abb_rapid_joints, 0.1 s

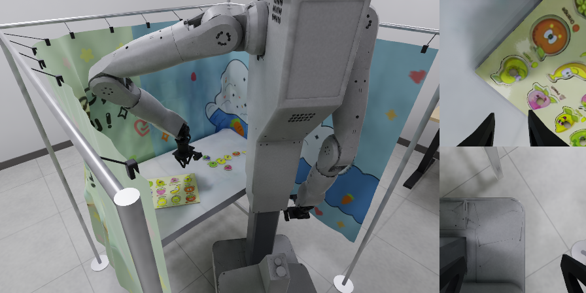R joints 22 0 0 39 0 6 0, 85 -210 -210, 39 0 -92, 0 -100 0, 89. L joints 15 72 -77 -104 -39 7 40, 236 373 109, 1 -2 -100, -77 64 -2, 32. Torso joints -52. Base. Head 17 69. Camera -868 326 968, 82 -10 -56, -12 -99 0
T_ROB_R: MoveAbsJ [22.0,0.3,0.4,38.9,-0.4,5.9,-0.3], vmax, fine, tool0;
T_ROB_R: g_MoveTo 88.9;
T_ROB_L: MoveAbsJ [14.6,71.9,-76.8,-103.9,-38.7,7.5,40.3], vmax, fine, tool0;
T_ROB_L: g_MoveTo 31.9;
Set_torso [-51.6];
Set_base [0.0,0.0,0.0];
Set_head [17.3,68.9];

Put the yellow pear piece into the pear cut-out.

T_ROB_L: MoveAbsJ [15.1,72.1,-76.4,-104.0,-38.5,7.5,40.7], vmax, fine, tool0;
T_ROB_L: g_MoveTo 33.2;
Set_head [17.3,69.1];
